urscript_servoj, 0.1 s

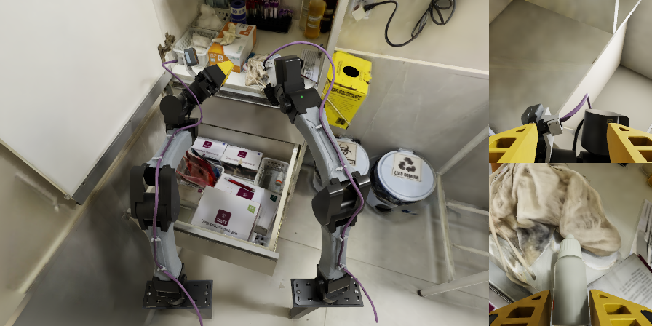R joints 17 115 127 -42 12 -16, 548 -96 35, 87 5 -48, 24 -91 34, 22. L joints -6 115 95 70 49 -85, 484 55 157, 35 -79 51, -80 3 59, 45. Camera -128 9 590, 56 1 -83, -1 -100 -2
servoj([0.3051, 2.0004, 2.2093, -0.7247, 0.2120, -0.2860]) # right
rq_move(195) # right
servoj([-0.0994, 2.0058, 1.6617, 1.2154, 0.8490, -1.4894]) # left
rq_move(131) # left

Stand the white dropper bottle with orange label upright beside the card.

servoj([0.2615, 1.9212, 2.2064, -0.7753, -0.0162, -0.2210]) # right
rq_move(255) # right
rq_move(128) # left
